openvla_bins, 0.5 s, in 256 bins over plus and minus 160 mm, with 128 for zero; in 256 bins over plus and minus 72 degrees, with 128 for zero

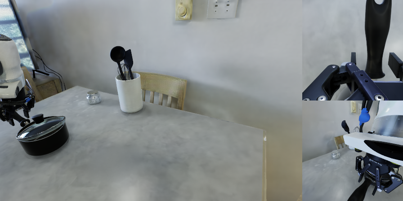R -549 77 687, -25 79 56, 41 -44 80, 55. Camera 443, -6 -88 -46

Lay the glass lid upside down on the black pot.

129 121 123 128 128 128 160
